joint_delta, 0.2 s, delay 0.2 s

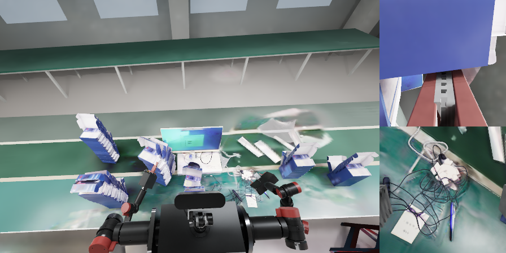R joints 112 -58 -74 -139 41 124 -19, 316 -411 325, 59 -1 -81, 46 -81 35, 70. L joints -57 -86 101 -135 -104 14 13, 413 261 402, 88 -41 26, -24 10 97, 0. Camera -94 25 1356, 66 0 -75, -3 -100 -3

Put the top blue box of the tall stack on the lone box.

L543470450486467562523500
